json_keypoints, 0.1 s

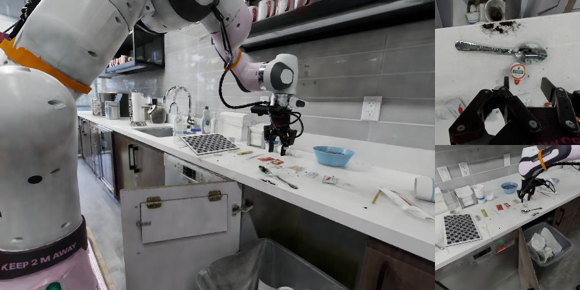R 705 36 92, 0 0 -100, 12 99 0, 56. Camera 12 -422 280, 63 74 -21, 76 -64 3
{"arm": {"points": [705.6, 35.2, 211.9, 700.9, -1.8, 91.7, 709.9, 73.3, 92.0]}}

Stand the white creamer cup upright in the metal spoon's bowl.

{"arm": {"points": [705.4, 34.0, 210.0, 700.8, -3.8, 90.0, 709.8, 72.0, 90.0]}}
